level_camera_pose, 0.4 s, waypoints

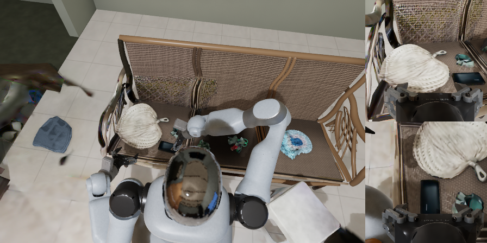R -24 1167 524, -39 91 11, 27 0 96, 102. L -264 1132 457, 28 57 77, 94 -2 -33, 102. Camera 1285, 2 87 49, 100 -2 0
R494792381461591511527500596102 L434783364528557577594498467102

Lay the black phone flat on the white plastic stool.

R492799382461591511527500596091
